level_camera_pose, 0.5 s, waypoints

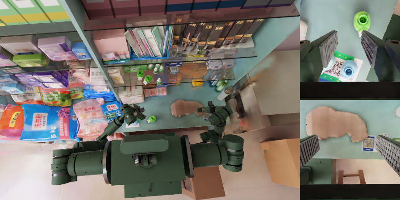R 386 1132 334, -3 95 31, 100 0 10, 85. L -74 1247 325, 29 95 12, 41 -1 -91, 39. Camera 1397, -2 94 34, 100 2 0
R597783334497595531600500510085 L481812331529595512541499409039

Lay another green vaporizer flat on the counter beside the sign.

L479776367528593524565500424041
